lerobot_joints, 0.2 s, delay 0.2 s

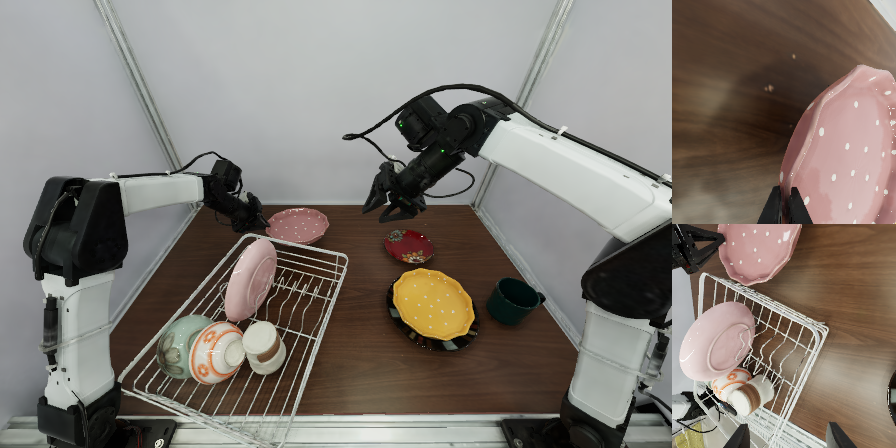R joints 36 112 123 -73 -23 41, 328 -78 271, 13 58 -81, 6 -82 -57, 43. L joints -13 123 99 -35 23 -38, 502 222 95, 36 -49 -79, 21 -79 58, 4. Camera -87 6 582, 77 0 -63, 0 -100 0
{"right_j1.pos": 36.3, "right_j2.pos": 111.6, "right_j3.pos": 123.0, "right_j4.pos": -72.6, "right_j5.pos": -23.0, "right_j6.pos": 41.3, "right_grip.pos": 46, "left_j1.pos": -12.5, "left_j2.pos": 123.1, "left_j3.pos": 98.8, "left_j4.pos": -35.4, "left_j5.pos": 23.4, "left_j6.pos": -37.8, "left_grip.pos": 5}

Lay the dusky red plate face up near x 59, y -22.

{"right_j1.pos": 35.8, "right_j2.pos": 113.4, "right_j3.pos": 121.9, "right_j4.pos": -81.7, "right_j5.pos": -23.0, "right_j6.pos": 40.8, "right_grip.pos": 48, "left_j1.pos": -8.9, "left_j2.pos": 126.9, "left_j3.pos": 98.9, "left_j4.pos": -23.5, "left_j5.pos": 17.9, "left_j6.pos": -38.8, "left_grip.pos": 0}
